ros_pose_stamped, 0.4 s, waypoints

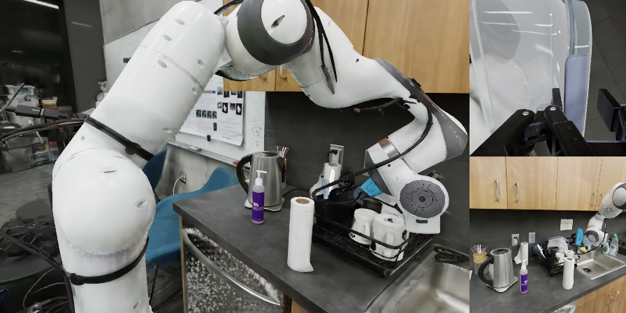R 774 -212 232, 94 24 -26, 35 -48 80, 40. Camera -104 -398 517, 66 71 -24, 73 -68 0
pose: {position: {x: 0.7743, y: -0.2117, z: 0.2322}, orientation: {x: 0.649, y: 0.459, z: 0.566, w: 0.218}}
gripper: {position: 0.0401}

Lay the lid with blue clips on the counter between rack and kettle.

pose: {position: {x: 0.7785, y: -0.2092, z: 0.2313}, orientation: {x: 0.648, y: 0.461, z: 0.566, w: 0.217}}
gripper: {position: 0.0408}
